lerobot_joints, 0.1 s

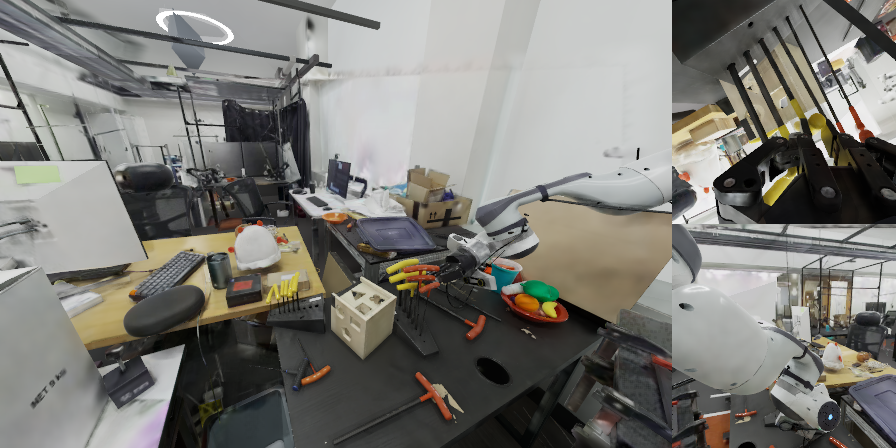R joints -79 82 50 -108 10 139 -99, 558 -45 163, 30 88 -37, -75 46 47, 15. Camera 324 529 564, 71 -61 -35, -65 -76 1
{"j1.pos": -78.8, "j2.pos": 81.6, "j3.pos": 50.3, "j4.pos": -107.6, "j5.pos": 10.5, "j6.pos": 138.7, "j7.pos": -99.2, "grip.pos": 17}

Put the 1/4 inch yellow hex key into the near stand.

{"j1.pos": -78.9, "j2.pos": 81.8, "j3.pos": 50.2, "j4.pos": -107.7, "j5.pos": 10.3, "j6.pos": 138.8, "j7.pos": -99.2, "grip.pos": 35}
